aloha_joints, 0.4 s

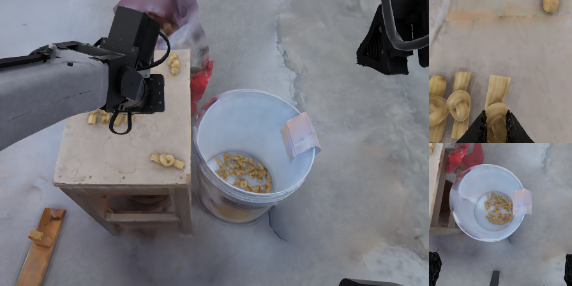R joints -12 77 99 -84 -7 -12, 277 -266 311, 49 3 -87, 3 -100 -1, 94. L joints -25 110 73 -25 -8 -18, 426 58 52, 48 -7 -87, -9 -100 3, 15. Camera 54 0 553, 46 -12 -88, -13 -99 7
[-0.433, 1.920, 1.279, -0.428, -0.144, -0.319, 0.16, -0.217, 1.338, 1.736, -1.469, -0.123, -0.215, 1.00]

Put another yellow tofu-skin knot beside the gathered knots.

[-0.432, 1.980, 1.239, -0.324, -0.192, -0.329, 0.14, -0.217, 1.338, 1.736, -1.469, -0.123, -0.215, 1.00]
